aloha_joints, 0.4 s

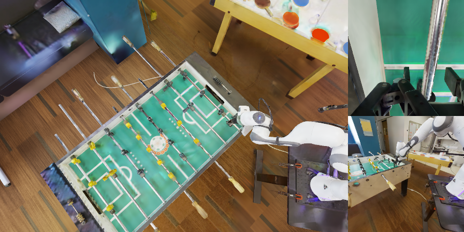R joints -41 50 14 -88 -25 151 25, 671 -372 78, 21 -16 -97, 63 77 1, 52. Camera 1045 -2 1396, 4 -25 -97, -99 -16 0
[-0.717, 0.879, 0.247, -1.527, -0.445, 2.631, 0.440, 0.59]

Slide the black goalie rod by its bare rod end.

[-0.699, 0.859, 0.227, -1.557, -0.447, 2.645, 0.459, 0.00]
